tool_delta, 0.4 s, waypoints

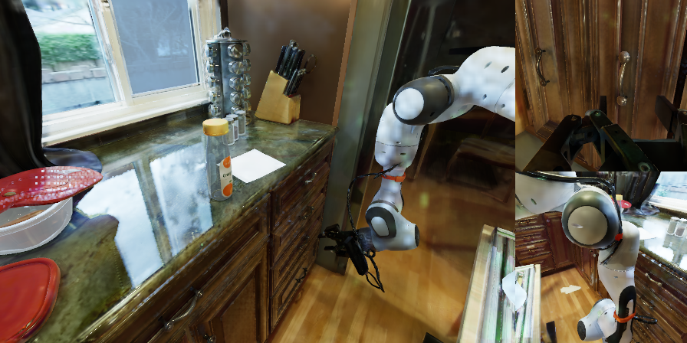R 274 741 734, -68 56 47, -46 -83 31, 58. Camera 338, 0 48 87, 100 0 0

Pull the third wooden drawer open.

R504498584500500500476
